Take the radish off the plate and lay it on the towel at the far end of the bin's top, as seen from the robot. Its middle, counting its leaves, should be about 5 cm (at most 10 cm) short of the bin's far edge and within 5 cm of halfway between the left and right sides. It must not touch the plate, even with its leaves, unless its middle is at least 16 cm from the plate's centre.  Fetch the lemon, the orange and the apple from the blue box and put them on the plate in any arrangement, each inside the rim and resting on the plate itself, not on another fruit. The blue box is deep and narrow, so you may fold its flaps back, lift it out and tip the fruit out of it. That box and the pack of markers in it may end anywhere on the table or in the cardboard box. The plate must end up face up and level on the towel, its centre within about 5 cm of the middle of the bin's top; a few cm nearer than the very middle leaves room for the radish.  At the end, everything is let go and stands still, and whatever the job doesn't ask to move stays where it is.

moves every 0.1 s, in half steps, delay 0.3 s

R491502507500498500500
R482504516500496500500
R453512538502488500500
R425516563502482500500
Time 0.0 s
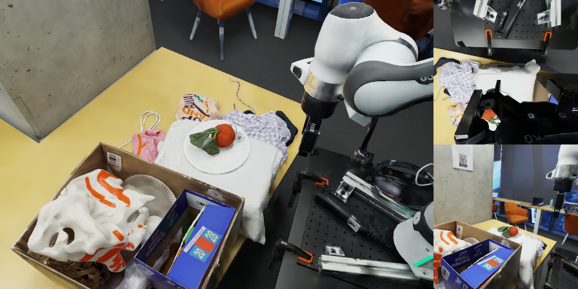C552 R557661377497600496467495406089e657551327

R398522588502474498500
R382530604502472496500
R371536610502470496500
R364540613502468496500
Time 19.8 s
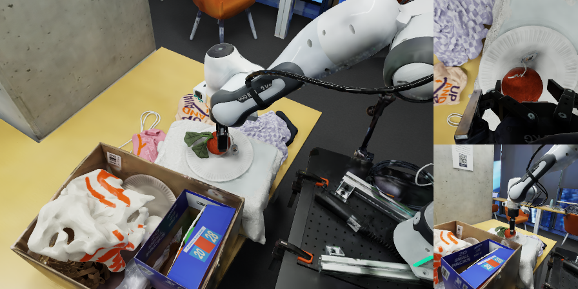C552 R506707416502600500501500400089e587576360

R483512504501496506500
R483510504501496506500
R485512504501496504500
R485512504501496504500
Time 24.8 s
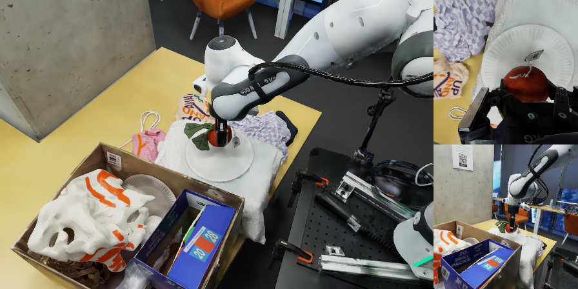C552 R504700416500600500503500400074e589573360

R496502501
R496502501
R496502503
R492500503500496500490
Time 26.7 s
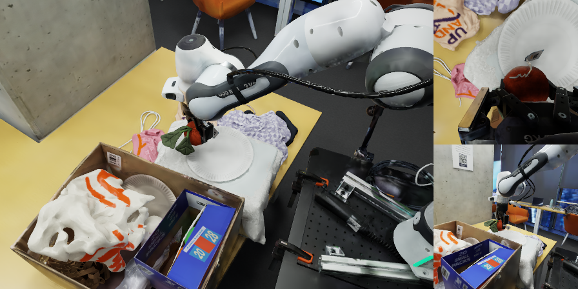C552 R484698417500600503561503421074e581584364

R432510513492444499490
R432512513492444499490
R440540514492452501490
R450566514492460501490
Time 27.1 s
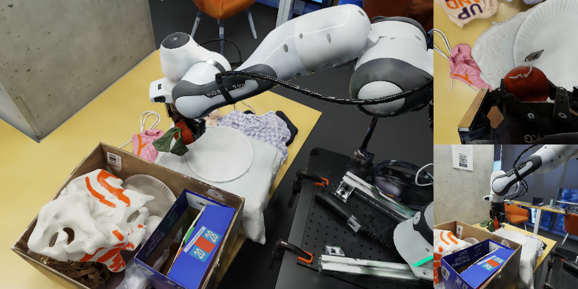C552 R475697418500600503580502440074e577592366

R468582514492474501490
R480584512492484501490
R487562510492490501490
R485538508494492503490
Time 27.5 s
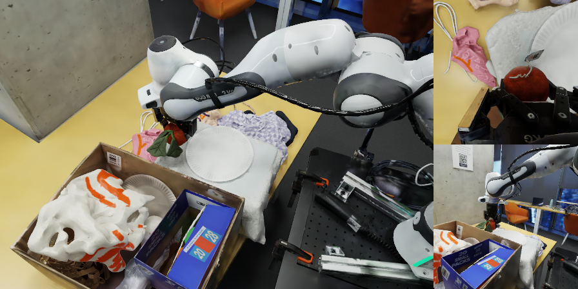C552 R469703418500600503590501457074e573601367

R485518508493494505490
R485508506493494505490
R487506506493494505515
R489506505493494505515
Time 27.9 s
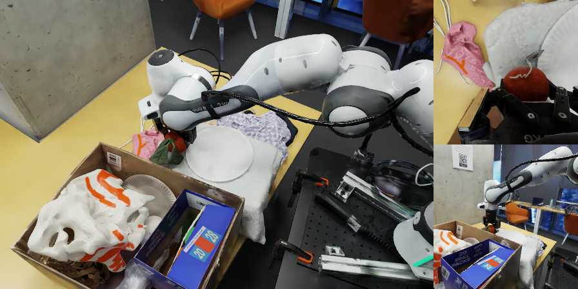C552 R468710419502600503591499458074e571607369

R491508505494496503515
R493510505494496503508
R495510505494496503500
R498510504494498501500
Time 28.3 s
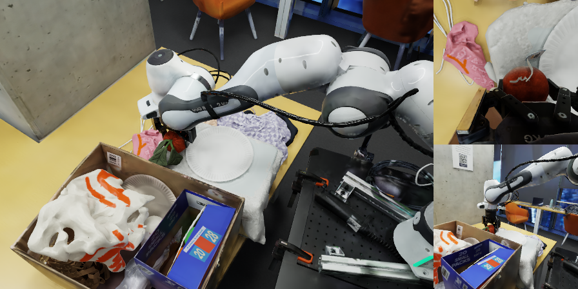C552 R467710419501600503591500459089e571608369

R498506500
R499502496
R501498492
R501496492
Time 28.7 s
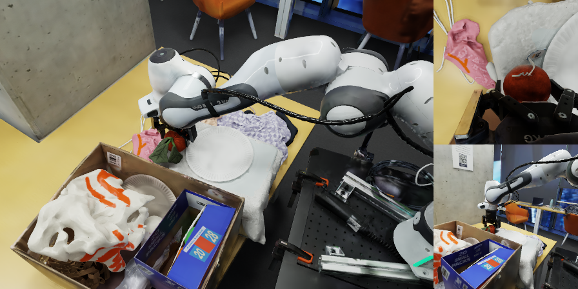C552 R467711420499600501592501460088e571610370

R503496494
R502496496
R502498496
hold
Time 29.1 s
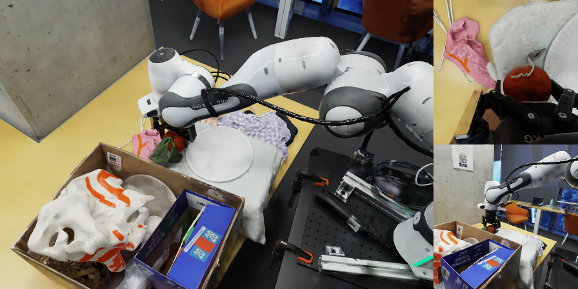C552 R467711420500600500592500460088e571611371

hold
hold
hold
hold
R504498502
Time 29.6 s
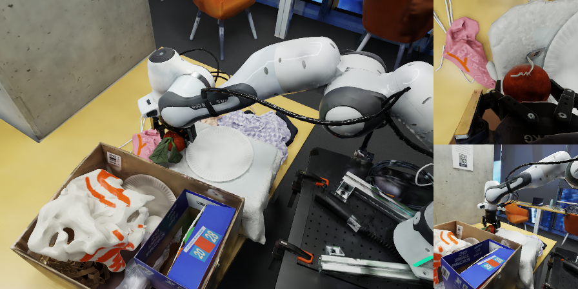C552 R466711419500600499592500460088e571611371

R504498502
R504498502
R504498502
hold
hold
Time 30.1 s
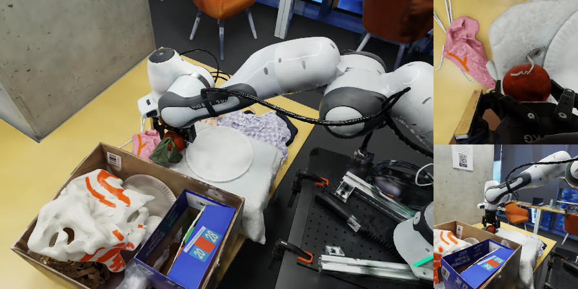C552 R466711419500600499592500460088e571611371

hold
hold
R502484498
R502470498
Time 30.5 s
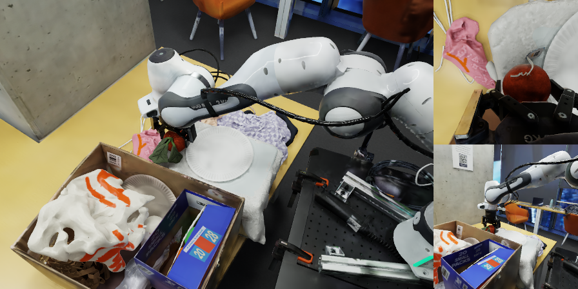C552 R467711419500600500592500460088e571610370

R502432498
R502398498
R509366481500490500500
R513348463500482500500
R523364434500466500494
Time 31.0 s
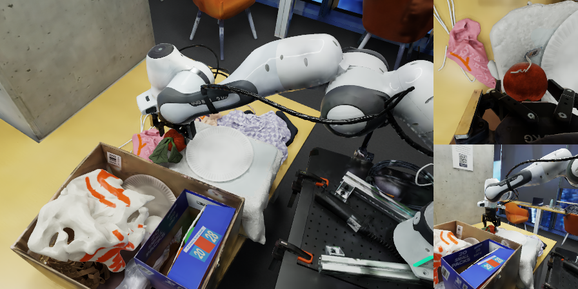C552 R466704420500600500592500460088e572606370

R534388410498456500494
R542416395498448498492
R548434391498446498500
R548444391500444498492
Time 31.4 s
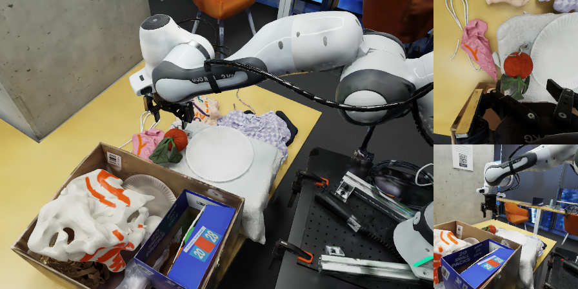C552 R466682414499600501596501472082e576594366

R548448395502442498500
R541452399504442501492
R535456400506442503500
R527462399506442503493
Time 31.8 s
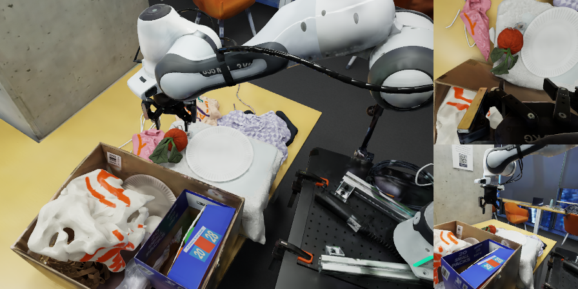C552 R471671397500600497600500497074e582581360

R519468398505440505500
R511476397505440505493
R505482398507440507500
R497490397507442507493
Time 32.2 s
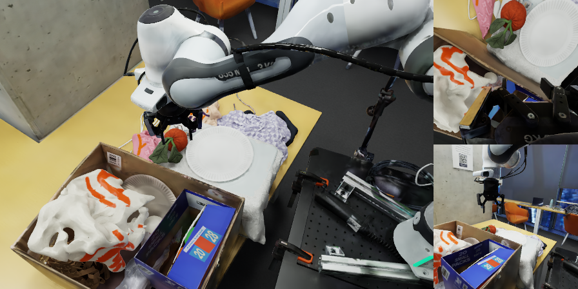C552 R476664380502600497597499525066e588572355

R494496394507442507500
R486504391505442507492
R482508391505442507500
R478510390505442507493
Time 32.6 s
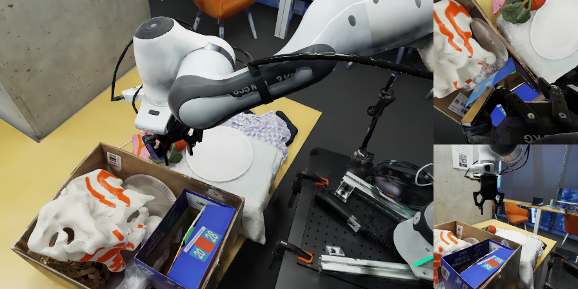C552 R477662363502600497586499551057e591568350

R474512390503442506500
R471512395503444508492
R469512401503446508500
R467512425503458508500
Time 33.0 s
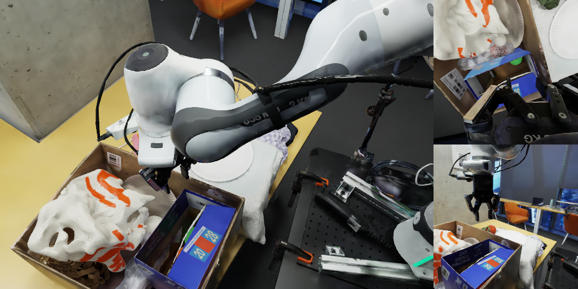C552 R477663345503600498569499573049e591567346

R469512447501468508500
R469512474501480508500
R469510490499486508500
R470508498499490508500
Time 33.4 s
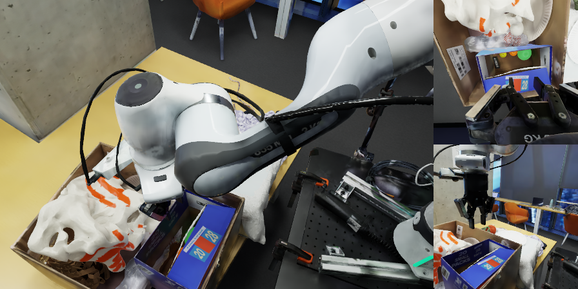C552 R476664331503600500552499586045e590567343

R470506498501492508500
R470506498501494508500
R472506498501496508500
R476506497499496506500
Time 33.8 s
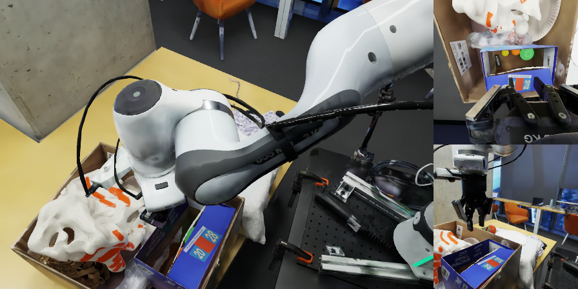C552 R476664330503600500549499587045e590567342

R482504500
R488500500
R492498503
R496496501
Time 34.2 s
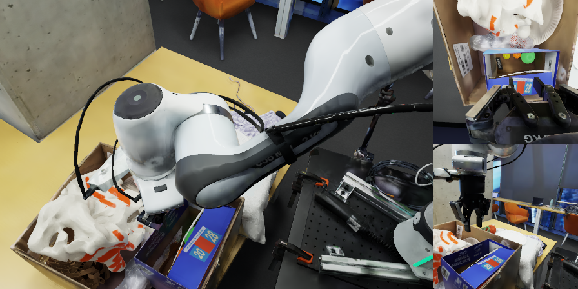C552 R474665330500600500547500588045e589568343

hold
hold
R504500499
R504500499
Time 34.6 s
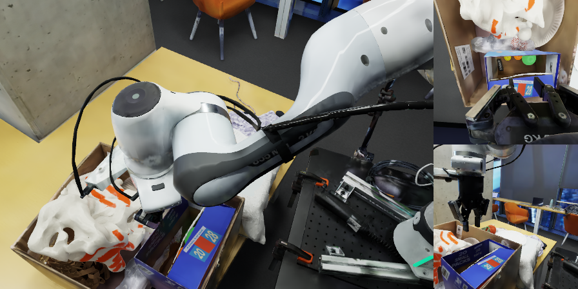C552 R472665330499600500547501588045e589569344

R504500501
R504500501
R504500501
R504500501
R504500501
R504508502499500494500
R506516503497500490500
R503538508490498481500
R498558512486498472500
R492578515479496463500
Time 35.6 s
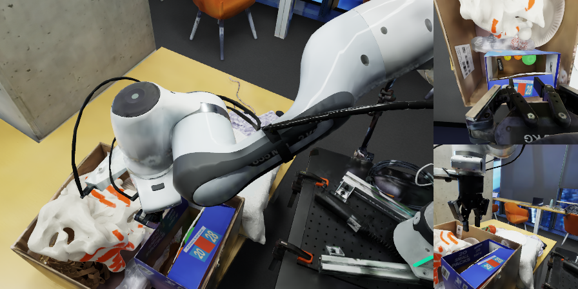C552 R473666330501600500547500589045e587570344

R486590516473498458500
R484600514469498456500
R482606512469498456500
R486602498476498467500
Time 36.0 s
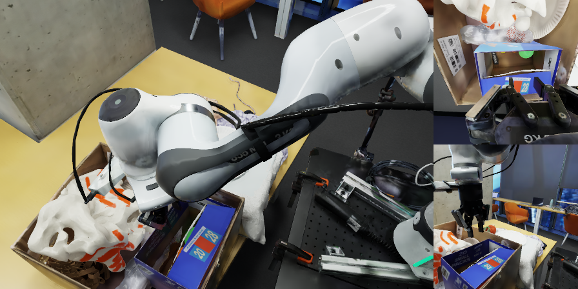C552 R476674333518598494544497590045e580579347

R490596487483498476500
R499580476490500487500e464582501
R506560472495500493500e483542504
R505536478
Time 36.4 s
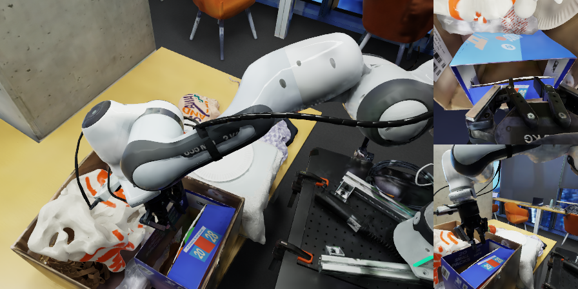C552 R477691337537591483543499590045e569596351

R506528483
R509528481
R513526479
R521522475
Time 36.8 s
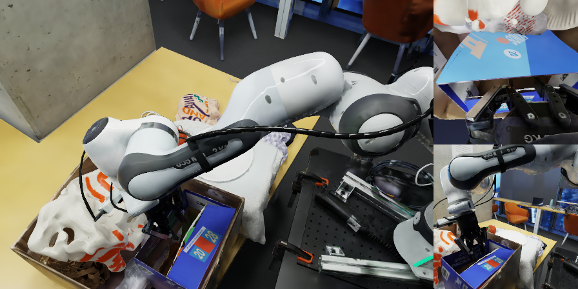C552 R478696335540590482542500591045e566603351

R530516472
R538498469e525456523
R545478467e531446524
R545452465503504504500
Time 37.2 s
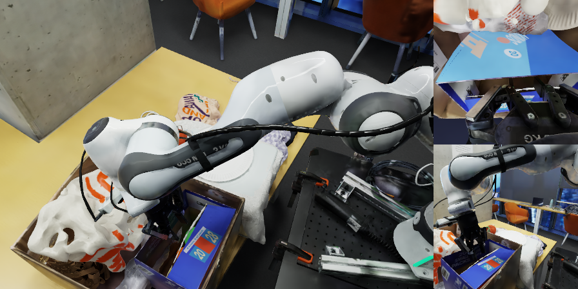C552 R478696335539590481542501591045e566602352

R540428471509504511500
R545412467517504524500
R551406464524504535500
R562420460529504540500
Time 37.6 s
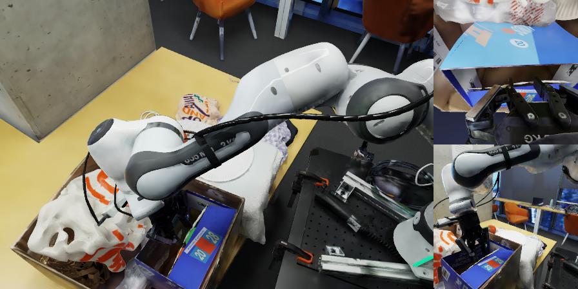C552 R481692330539590479542504591045e570596354

R573438463533504543500
R575460469533506541500
R572476477531506540500
R560488490526506532500
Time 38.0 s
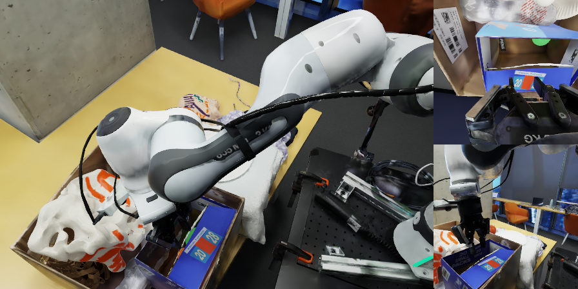C552 R482679321520597485541505591045e581580353

R550494501519506525500
R526496503514508516500
R503496504509510511500
R465490487505510507500
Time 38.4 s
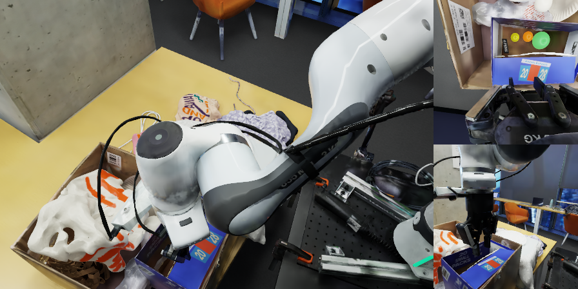C552 R488676315504600496540502592045e592567347

R433488471503510506500
R400496459501510504500
R379512454502510500500
R381540470500510498500
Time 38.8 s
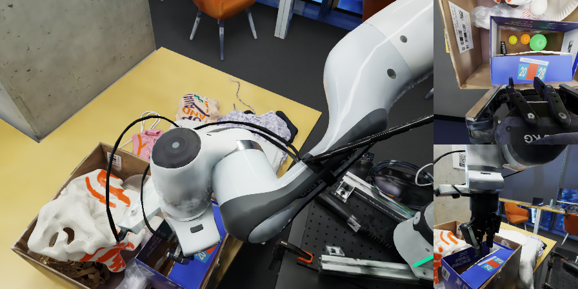C552 R486674315500600499541501591045e593566345

R387560485500510498500
R412560497501510496500
R433550501501508496500
R456528498500508498500
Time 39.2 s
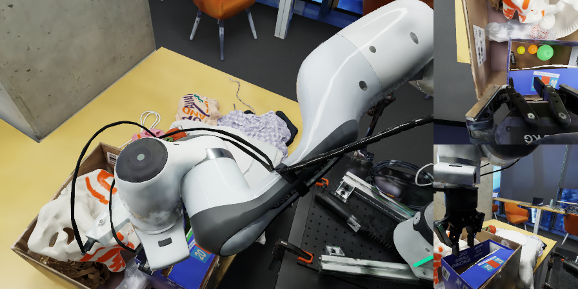C552 R471675310499600499542501591045e583574345

R472510496502506500500
R484500496504506501500
R492496497506504501500
R496496498506504501500
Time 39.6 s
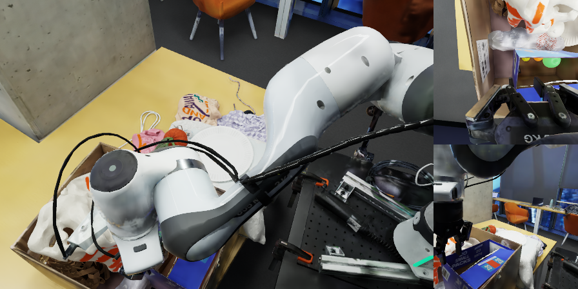C552 R464682310500600497544502590045e575583345

R496498499504504499500
R498500500504504499500
hold
hold
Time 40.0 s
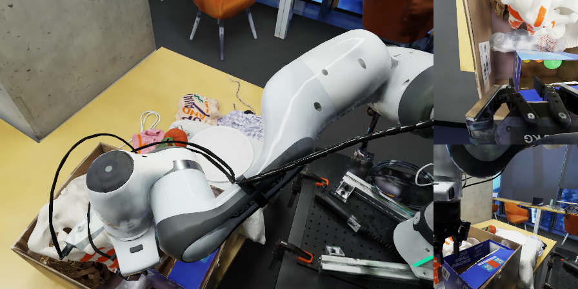C552 R463681310500600498544501590045e575584344

hold
hold
hold
hold
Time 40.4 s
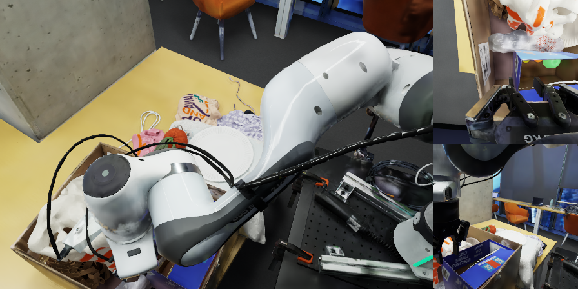C552 R463681310500600500545500589045e574584343

hold
R503500506498500498500
R506500515497500494500
R515502538490498485500
R521502557485496476500
R529508574476494467500
R534514583471494460500
R539530576467494459500
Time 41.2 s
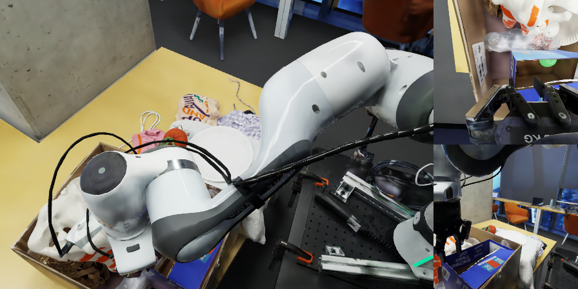C552 R465682315506600500546497589045e573586344

R540544564467496459500
R539558541470496466500
R537566525473496472500
R530564502478496485500
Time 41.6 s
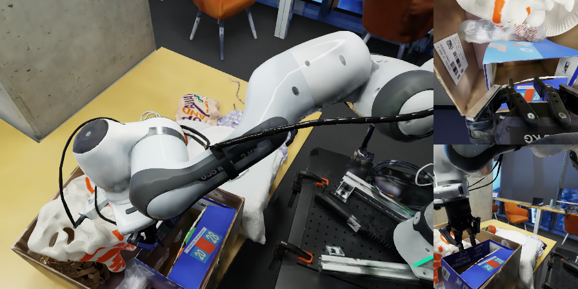C552 R473685329528596491545495589045e570593349

R526558489483496492500
R525544481486496498500
R525534477488496500500
R525518479489496505500
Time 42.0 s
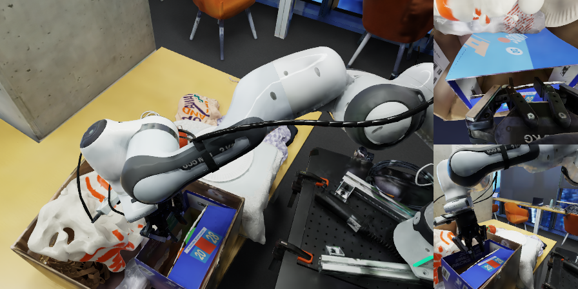C552 R478696333540590484545496589045e567602353

R527506481491496505500
R524496485491498505500
R524486487491498505500e524464529
R519482490491498505500e522468529
